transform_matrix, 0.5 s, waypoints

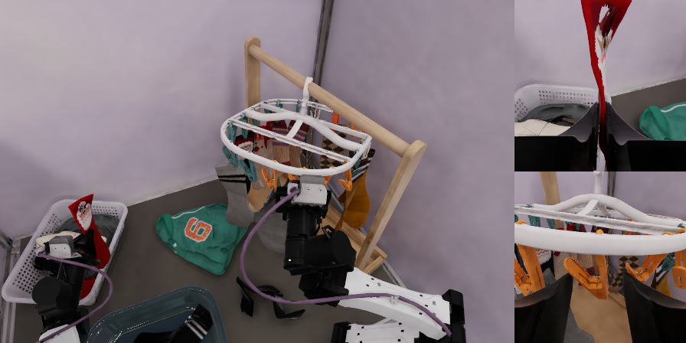R 269 -273 463, 86 -46 20, -47 -88 1, 50. L 483 235 255, 93 -32 21, -32 -95 -1, 5. Camera -121 -16 1013, 62 -24 -74, -38 -93 -1
right matrix: -0.172 -0.474 0.864 0.269 0.102 -0.881 -0.462 -0.273 0.980 0.009 0.200 0.463; gripper: 0.050
left matrix: -0.197 -0.323 0.926 0.483 0.060 -0.947 -0.317 0.235 0.979 -0.007 0.205 0.255; gripper: 0.005

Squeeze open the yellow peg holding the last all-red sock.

right matrix: -0.174 -0.474 0.863 0.269 0.100 -0.881 -0.463 -0.273 0.980 0.006 0.200 0.463
left matrix: -0.234 -0.169 0.957 0.513 0.002 -0.985 -0.173 0.299 0.972 -0.039 0.231 0.259; gripper: 0.000
